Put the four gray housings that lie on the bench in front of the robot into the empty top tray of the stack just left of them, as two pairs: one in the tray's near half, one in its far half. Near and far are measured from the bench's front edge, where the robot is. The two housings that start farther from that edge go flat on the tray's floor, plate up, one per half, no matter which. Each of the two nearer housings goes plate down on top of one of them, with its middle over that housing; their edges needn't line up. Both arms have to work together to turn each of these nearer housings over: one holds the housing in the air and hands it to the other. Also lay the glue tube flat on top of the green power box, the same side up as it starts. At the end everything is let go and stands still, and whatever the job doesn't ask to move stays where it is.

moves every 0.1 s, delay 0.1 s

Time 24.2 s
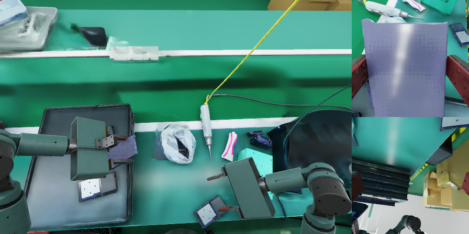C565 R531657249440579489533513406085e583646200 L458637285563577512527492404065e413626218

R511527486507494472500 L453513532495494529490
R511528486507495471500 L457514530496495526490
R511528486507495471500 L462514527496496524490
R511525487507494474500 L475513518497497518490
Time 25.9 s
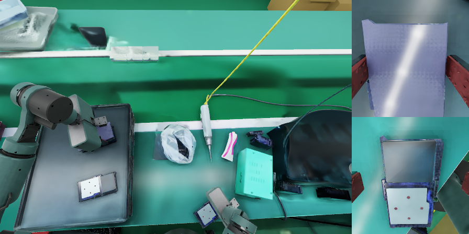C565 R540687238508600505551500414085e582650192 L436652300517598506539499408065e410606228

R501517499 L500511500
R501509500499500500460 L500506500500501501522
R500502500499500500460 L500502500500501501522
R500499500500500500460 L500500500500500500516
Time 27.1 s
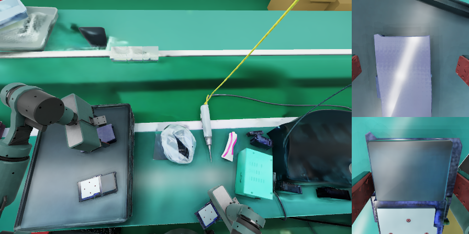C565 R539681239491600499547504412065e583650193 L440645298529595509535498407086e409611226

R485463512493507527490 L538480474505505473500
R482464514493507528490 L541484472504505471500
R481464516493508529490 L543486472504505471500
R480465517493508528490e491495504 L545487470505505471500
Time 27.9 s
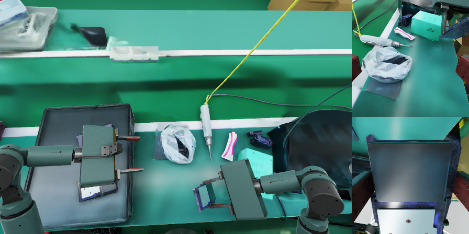C565 R522650252418557490518509402065e579648197 L478630275593536512515494401086e425642206

R479466519493507529490 L545486469505506470500
R481469517493507526490 L540487472504505472500
R483471516494507524490 L537487474503505474500
R488478511495505517490 L527490481503503481500
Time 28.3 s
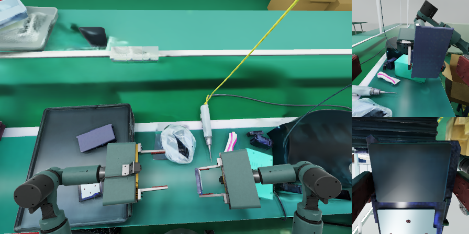C565 R514637260402520496505503400065e576647195 L496623264600494505505499400086e439650193

R492485506497503512490 L518493487501502487500
R496493503499501506490 L509496494500501494500
R499498501 L502499499
hold
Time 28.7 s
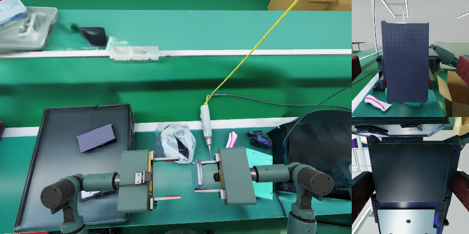C565 R512633262400510498502500400065e574647194 L501622260598483503503500400086e445651188

hold
hold
L508500501
L517500503
L523498502
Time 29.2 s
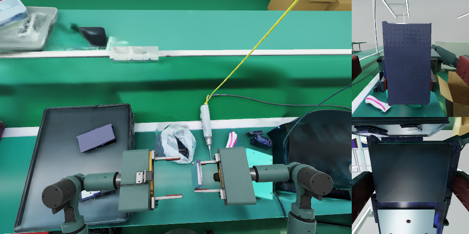C565 R512633262400510497503500400065e574647194 L503622261598483503503500400086e446651188

L526496501
L522496500
L515497500
L507499500500500500460
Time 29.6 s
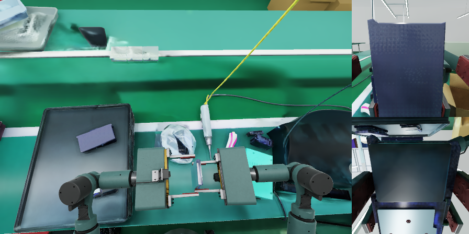C565 R512633262400510497503500400065e574647194 L513620262598483503503500400086e451649188

L501500500500500500460
L500500500500500500460
L500500500500500500460
L500500500500500500460
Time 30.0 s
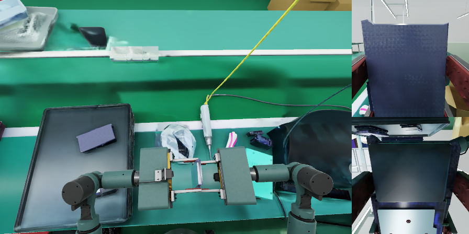C565 R512633262400510498502500400065e574647194 L514620262598482503503500400065e452648188

L500500500500500500460
R500501500500500500522
R501500500500500500522
R511499500501499498516 L491501500
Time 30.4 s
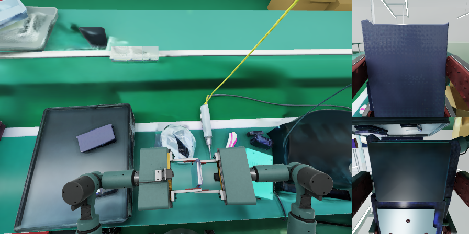C565 R512633262400509498502500400085e575647195 L514620262598483503503500400065e451649189

R520499500503498496500 L482503500500500501490
R531500502509494489500 L472507500499498511490
R538500503513491482500 L464509500498498521490
R544502510516489478466 L458511500498497526490
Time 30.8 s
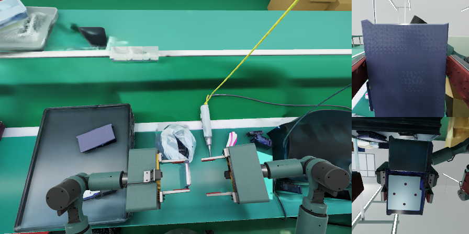C565 R524632262404525491512511401085e582644203 L502623261600499505505497400065e444650191

R544505513518488476466 L456513500498497528490
R543508518518488476481 L455515501497497530490
R541511522517488476495 L456514501497496530490
R537515525517488476500 L455516501498496529490
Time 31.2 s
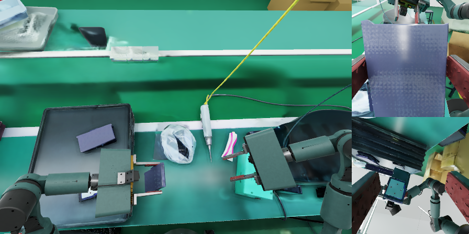C565 R541636270421560486538530412054e594634218 L483629261591542509512494401065e430647200

R535517528518488476500 L455516501498497529490
R532519531517489476500 L456518500497497529490
R528522532517489476500e513478512 L457519500497497530490
R524524532517488477500e508484508 L458520500497497530490
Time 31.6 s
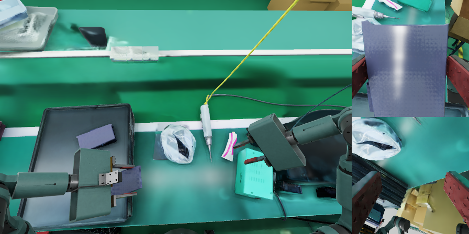C565 R554644283449586495565534432053e600623226 L464637259563577508518495402065e419641209

R522526533517488476500 L457520500497497530490
R519529532517489476500 L461518500498497527490
R515530532517489476500 L464516500498497524490
R511532527516489478500 L474511499498499517490
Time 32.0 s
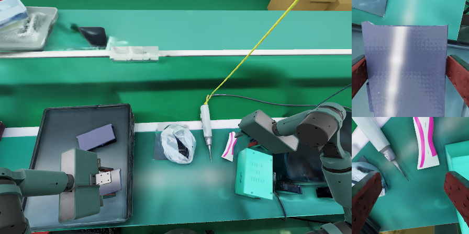C565 R561655296477597512583525451053e600620227 L449644259531595506523499403065e412635213

R508533521515489479500 L482506500499499511490
R505526512511492485500 L491503500499499506490
R502518504507495490500 L498501500
R501510501504498495500
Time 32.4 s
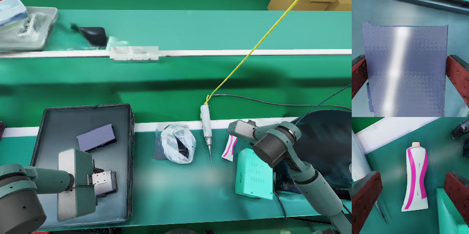C565 R564668304501595531594509468053e598625223 L443647259517598504525500403065e409633215

R501503500 Le495498501
Le495498501
hold
hold
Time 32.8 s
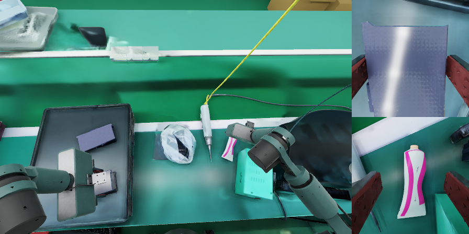C565 R564669303502595532594509468053e598627222 L443647259517598504525500403065e408633215

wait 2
R500508504497500502500 L500501500
R501517507495500503500 L500503500
R501526506493500505500 L500504500
R501533503491500506500 L500506500
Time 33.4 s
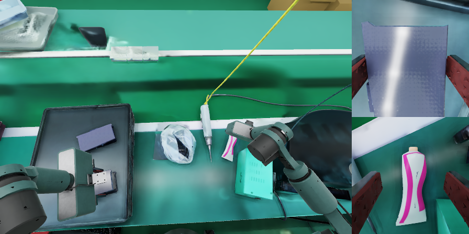C565 R564676306498597526594511468053e597625223 L443648259517598504525500403065e408633214

R500524501494500504500 L500508500
R501515500497500502500 L500508500
R500510500 L500507500
R499507500 L500506500
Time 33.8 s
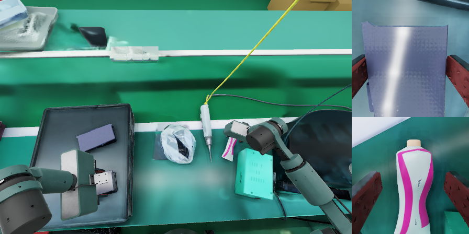C565 R565684306494598519594512467053e595622224 L443651259517598504525500403065e407635213

R500508500 L500505500
R500508499 L500505500
R500508499 L500505500
R500508500 L500505499
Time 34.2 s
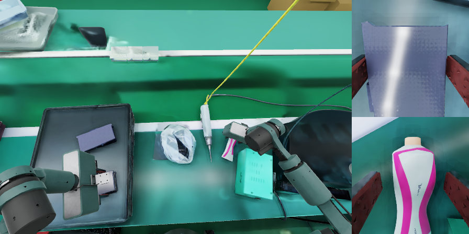C565 R564687306493598520594513467053e595623224 L443653259517598504525500403065e407636212

R500508500 L499505499
R500508500 L500504500
R500505500500500500469 L500502500500500500522
R500501500500500500469 L500501500500500500522
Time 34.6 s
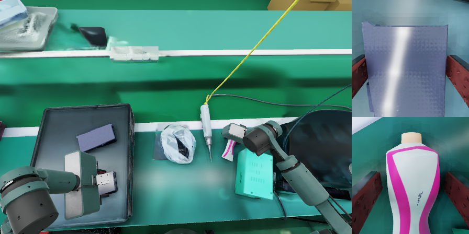C565 R564690306493598519594513467038e594623224 L443654259517598504526500403070e407637212

R500500500500500500483 L500501500500500500516
R500500500500500500486
R500500499500500500486
R500500499500500500486
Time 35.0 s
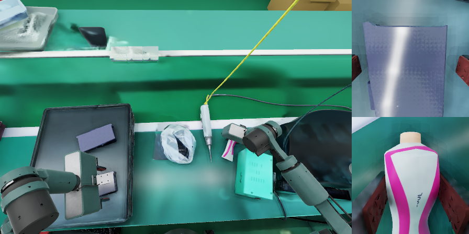C565 R564690306494598520594513467036e594623224 L443654259517598504526500403086e407636212

L500490500500500498500
L500480500
L511475501502501490500
L522474501503503481500
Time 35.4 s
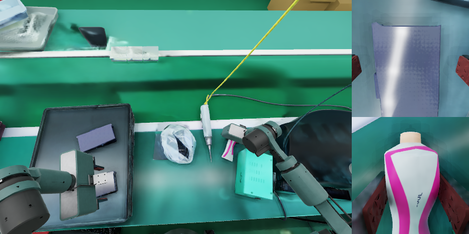C565 R564690306494598520594513467036e594623224 L443649259521598505525499403086e408636213

L534476500503504475478
L544476500503504471478
L546480500503504470491
L548482499503504469500
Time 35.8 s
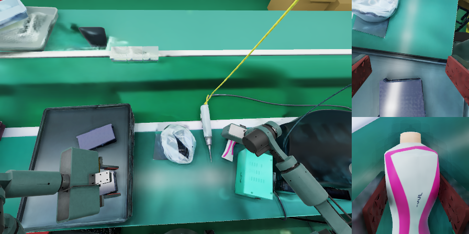C565 R564690306494598520594513467036e594623224 L461637260561579508518497402066e415640209

L549484499503504469500
L549484499503504470500
L549484499502504470500
L549484499503504469500
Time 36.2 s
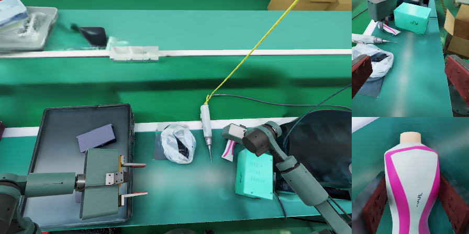C565 R564690306494598520594513467036e594623224 L480631260588547508511497401065e425647202

L544486499503504471500
L541486499501504473500
L530489499501502481500
L520491499501501487500
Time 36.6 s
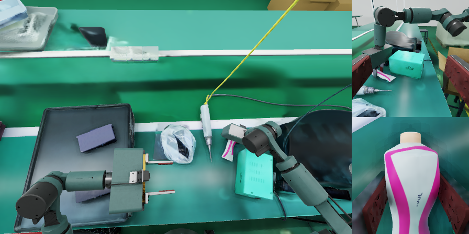C565 R564690306494598520594513467036e594623224 L500624261600505504504500400065e439651193

L509496499500501494500
L502500500
hold
hold
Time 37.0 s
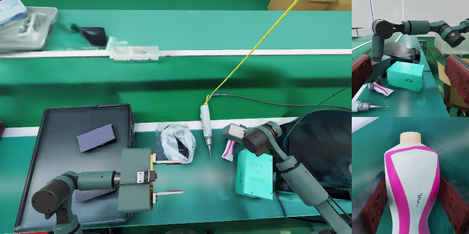C565 R564690306494598520594513467036e594623224 L502623261600500503503501400065e442651192

R499494500
R498487500
R496480498500500501490
R495474496499501502490
R490468491497503511490
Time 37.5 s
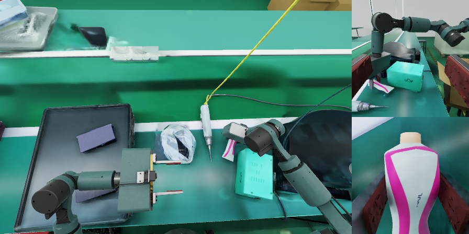C565 R563682305493598519593513467036e596623224 L502623261600500503503501400065e442651192

R484462487495505520490
R482465485493505522490
R479467483492505523490
R477470481492504522490
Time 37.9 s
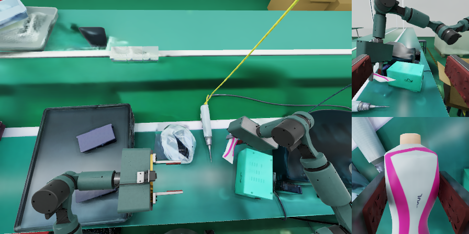C565 R556669299467594511584534459036e601624225 L502623261600500503503501400065e442651192

R477472480491503522490
R476475480489502521490
R475476480488502521490
R475478480487502521490
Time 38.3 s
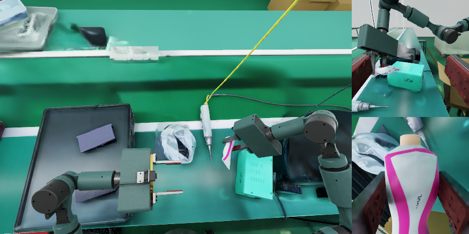C565 R545655289436576498565553446036e603627224 L502623261600500503503501400065e442651192

R475479481487501520490
R476481481486501519490
R476482481485501519490
R476483481484501518490
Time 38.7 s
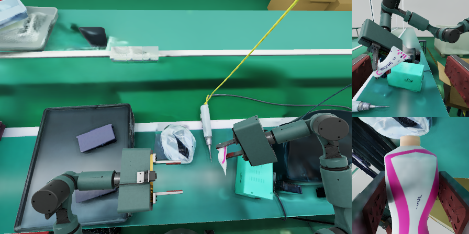C565 R535646280416552485548556433036e601630222 L502623261600500503503501400065e442651192

R477485482483501517490
R477486483483502517490
R477486483483502517490
R477487483482502517490
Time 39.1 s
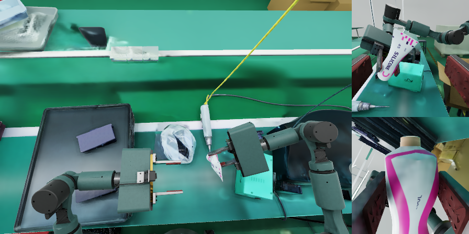C565 R525640272406524476533546417036e597635218 L502623261600500503503501400065e442651192

R478487484482502516490
R478489485482503515490
R478489486481503515490
R477491486481503515490
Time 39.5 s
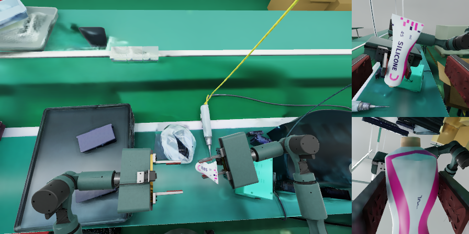C565 R515635266403495477521526406036e590643209 L502623261600500503503501400065e442651192

R477491487482504514490
R483494490487503511490
R488497493491502508490
R493498497495501504490
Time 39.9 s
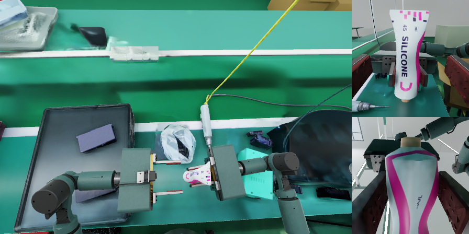C565 R508632261404475485513508401036e583648200 L502623261600500503503501400065e442651192

R498500499
hold
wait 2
L507501502498505500500
L514502504496510500500
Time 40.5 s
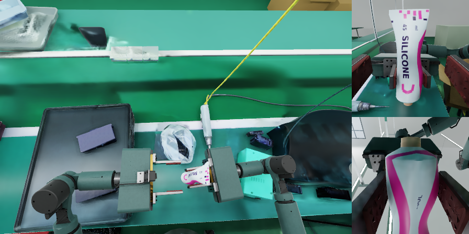C565 R507632260405474485513507401036e582649199 L503624261600500500500498400065e441649194

L520500502496512500500
L525499498496513500500
L521498497498507500500
L516498497
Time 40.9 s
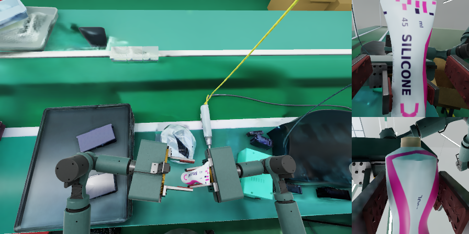C565 R507632261405474485513507401036e582649199 L512624261599499484484494401065e441644201

L509499498500500500460
L502500499500500500460
L500500500500500500472
L500500500500500500486
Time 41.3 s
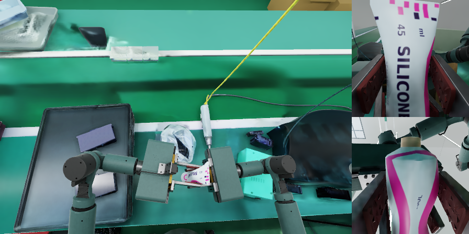C565 R507632260405474485513507401036e582649199 L515623261599499484484494401037e443643201

L500500500500500500486
L500500500500500500486
R500500500500500500529
R500500500500500500529
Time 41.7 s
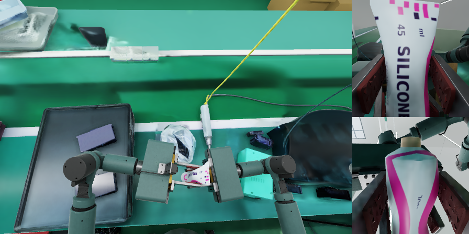C565 R507632260405474485513507401047e583649199 L515623261599499484484494401037e442643201

R510501500500500500517 L492500502
R519502500 L483500503500500501490
R535504500 L484507504499498506490
R548506500 L488513504499497509490
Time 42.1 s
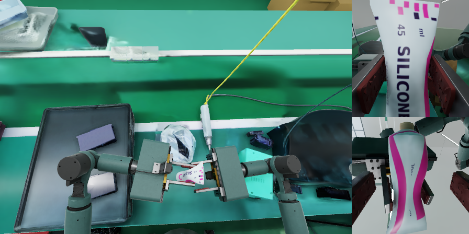C565 R516632261405474485513507401064e587650199 L509625262599502486486492401036e440644201

R548508500502500491500 L498525502499495515490
R543508500504499482500 L508534500499493520490
R532506501507498476500 L514540499499491524490
R523506501508497472500 L517544499498490527490
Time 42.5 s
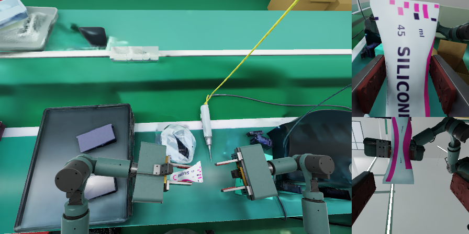C565 R532635262402492484516508402064e596651202 L510636262596526494497488401036e440646200

R520506501508497470500 L519543499498490527490
R520506501508497470500 L520543499498490527490
R521506501508497470500 L520542498498490527490
R521506502508497470500 L520541498499491527490
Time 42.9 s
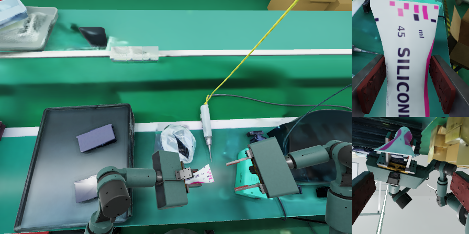C565 R541637262409537480525512404064e603644211 L519654262578563505518486403036e446646197

R521506503508497471500 L520541498499491527490
R520507502508497471500 L520541498498491527490
R520507503508497470500 L517537498498492525490
R520508504507497470500 L515532499499492523490
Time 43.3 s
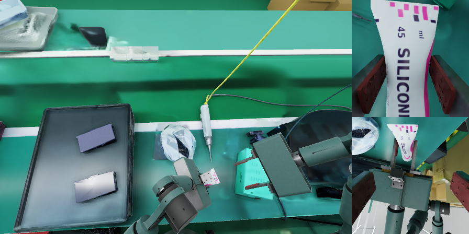C565 R551641263440579485536510407064e605633220 L528676261541591510538493408036e457638199

R520508505507497470500 L510523500500494516490
R519508506508497471500 L506515499500497510490
R518508505507497472500 L502507501500499505490
R517506504506497474500 L500501501
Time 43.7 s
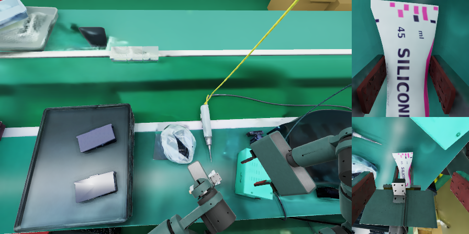C565 R559645266480598494543504410064e603625225 L531683261523597511545499411036e464631201

R513503503505498482500
R509502501504499488500
R504501500502499494500e492501498
Re493502498
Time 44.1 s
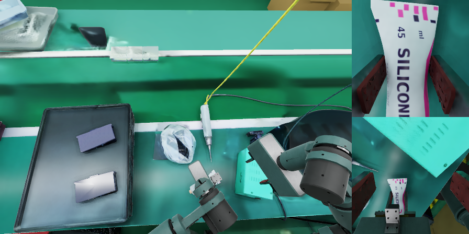C565 R563646267500600501545501411064e600622225 L531683261523597511545499411036e464630201

hold
hold
hold
R501500500499500500490 L500509500
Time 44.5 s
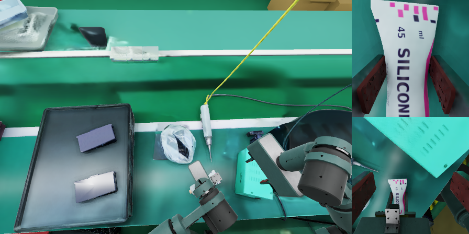C565 R563646266500600501545501411064e599623225 L531683261523597511545499411036e464630201

R501500500500500500490 L500517500500499500490
L500517501
L500517500
L500508500500500501522
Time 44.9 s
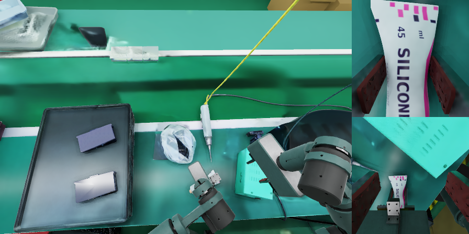C565 R563646266499600500545501411055e599623225 L531689261524596511545499411036e464631201

L499502500500500501522
L499500500500500500512
hold
hold
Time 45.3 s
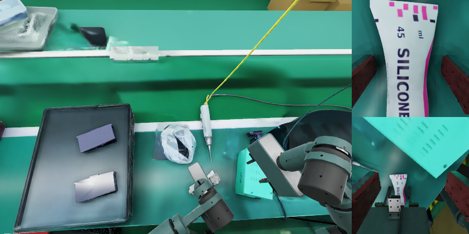C565 R563646266499600500545501411055e599623225 L531690261523597511545499411058e464631201

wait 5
R493505499 L500489501
R487511498500500499500 L500478500
R475520496501500497500e477510490 L494469500
R467527495501500497500e471512486 L487465499
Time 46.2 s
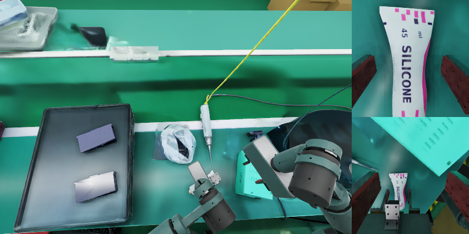C565 R559649266501600501545500411055e596624223 L530684261523597511545500411058e463631201

R459533492501499497500 L467464496
R456536492502499496500 L450466494
R459534493501500496500 L442470493
R462530494501500497500 L439474493
